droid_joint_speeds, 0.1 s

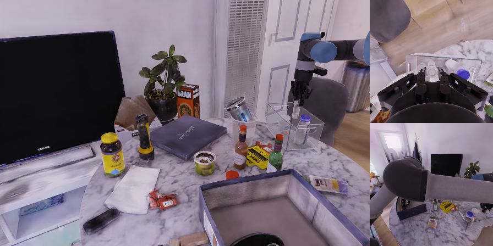R joints -226 -39 52 -103 -90 79, 664 -489 164, 0 0 -100, -82 58 0, 32. Camera 265 604 582, 66 -60 -44, -69 -73 -3

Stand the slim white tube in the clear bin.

[0.00, 0.05, 0.06, -0.11, 0.00, 0.00, 1.00]
